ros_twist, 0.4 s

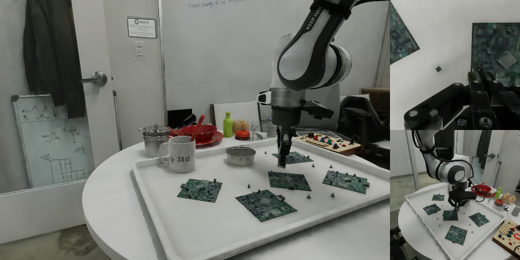R 546 -25 43, -1 0 -100, -72 70 1, 2. Camera 129 497 305, 84 -47 -25, -49 -87 -2

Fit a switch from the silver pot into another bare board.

twist: {linear: {x: 0.000, y: -0.001, z: -0.024}, angular: {x: 0.00, y: 0.00, z: 0.00}}
gripper: {position: 0.000}
